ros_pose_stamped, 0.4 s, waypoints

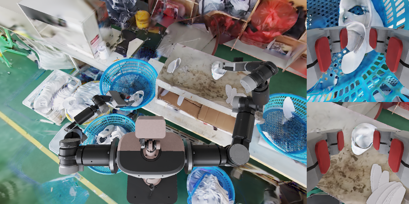R 545 -462 197, 67 0 -74, 0 -100 0, 63. L 572 191 -301, 43 -44 -79, -82 -56 -13, 48. Camera -165 -9 1028, 47 0 -88, 0 -100 0
right_pose: {position: {x: 0.5455, y: -0.4624, z: 0.1972}, orientation: {x: 0.933, y: 0.002, z: 0.360, w: 0.002}}
right_gripper: {position: 0.0632}
left_pose: {position: {x: 0.5722, y: 0.1912, z: -0.3012}, orientation: {x: 0.828, y: -0.458, z: 0.309, w: 0.093}}
left_gripper: {position: 0.0475}

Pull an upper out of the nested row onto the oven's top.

right_pose: {position: {x: 0.5455, y: -0.4625, z: 0.1970}, orientation: {x: 0.933, y: 0.002, z: 0.360, w: 0.001}}
right_gripper: {position: 0.0523}
left_pose: {position: {x: 0.5743, y: 0.1883, z: -0.3114}, orientation: {x: 0.828, y: -0.459, z: 0.308, w: 0.091}}
left_gripper: {position: 0.0473}
